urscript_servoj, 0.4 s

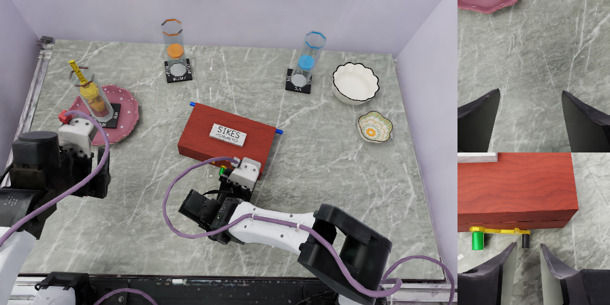R joints 63 112 61 -26 64 74, 284 -55 36, 84 -32 -43, -36 -93 1, 25. L joints -2 56 48 -43 6 7, 252 283 155, 63 -12 -76, -18 -98 0, 69. Camera 11 12 851, 40 -4 -92, 1 -100 5
servoj([1.0956, 1.9556, 1.0687, -0.4503, 1.1178, 1.2938]) # right
rq_move(183) # right
servoj([-0.0266, 0.9783, 0.8426, -0.7468, 0.0999, 0.1167]) # left
rq_move(55) # left

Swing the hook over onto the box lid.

servoj([1.0794, 1.9974, 1.0481, -0.3430, 1.1141, 1.2540]) # right
rq_move(186) # right
